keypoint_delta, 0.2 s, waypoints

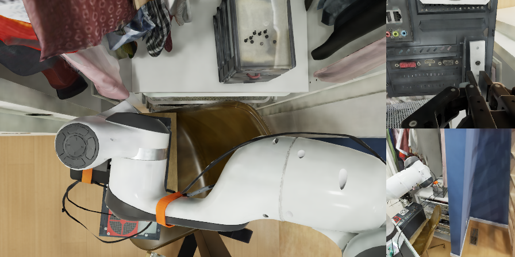R -138 783 10, 0 100 8, -99 -1 13, 13. Camera 731, 8 100 2, 100 -8 0

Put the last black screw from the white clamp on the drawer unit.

R489516498497500502506500499
